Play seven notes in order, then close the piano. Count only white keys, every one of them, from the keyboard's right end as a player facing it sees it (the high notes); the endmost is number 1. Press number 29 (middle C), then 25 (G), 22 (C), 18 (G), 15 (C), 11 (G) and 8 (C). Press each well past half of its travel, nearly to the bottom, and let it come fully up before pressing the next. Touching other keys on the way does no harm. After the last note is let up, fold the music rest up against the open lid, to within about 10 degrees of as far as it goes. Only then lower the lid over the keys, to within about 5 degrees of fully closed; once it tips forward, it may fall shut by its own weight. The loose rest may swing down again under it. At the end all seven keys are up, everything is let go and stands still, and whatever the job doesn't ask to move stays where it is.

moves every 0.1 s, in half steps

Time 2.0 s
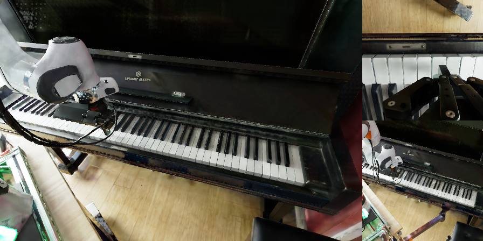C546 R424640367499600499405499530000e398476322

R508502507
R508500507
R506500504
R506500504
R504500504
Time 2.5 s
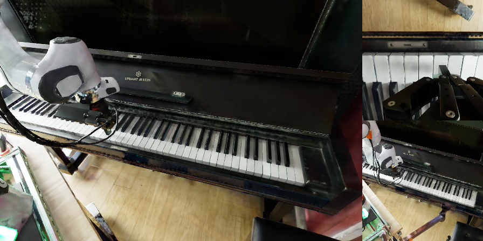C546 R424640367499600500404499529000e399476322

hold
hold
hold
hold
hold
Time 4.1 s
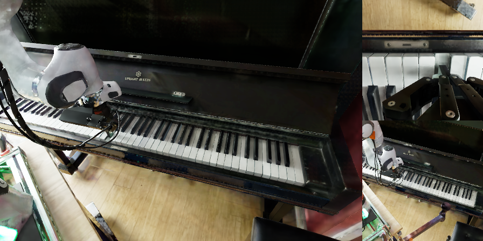C546 R425644368500600500404500529000e402479326

R498440502
R543438487
R588440468
R628472451
R642506444
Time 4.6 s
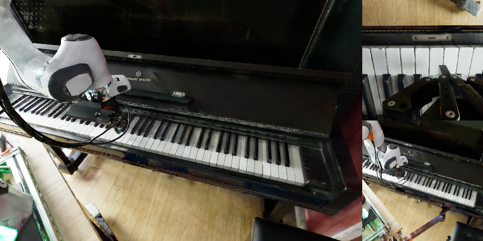C546 R438638366502600501405501530000e402476320

R599530457
R550544475498496504500
R510542495498496506500
R496532504500496504500
R498520506
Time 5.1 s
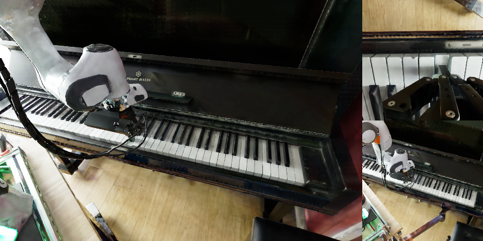C546 R447643361501600500405501531000e410480322

R500514504
R500510504
R498510502
R498474500
R498442500
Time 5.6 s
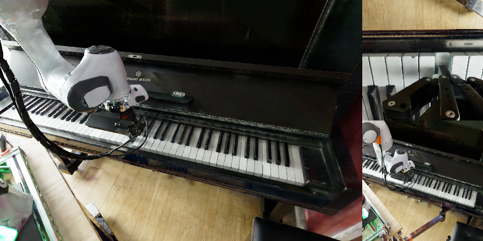C546 R448644362501600500405501531000e411481322

R531438490
R564440476
R591472462
R603506457
R568530469500498506500
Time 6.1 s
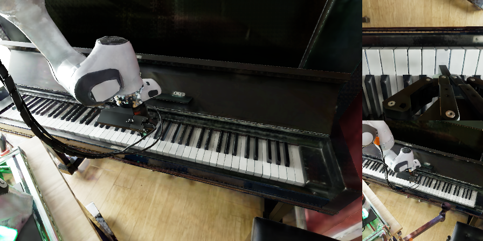C546 R462638358503600500405503530000e411479318

R535546482500496506500
R506542496500496506500
R498532506500496506500
R498520506
R500512506
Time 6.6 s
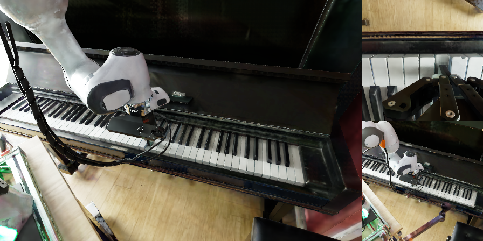C546 R464644356501600499405501530000e417483320

R500508504
R498508504
R498476504
R498442504
R543438491
R586440474
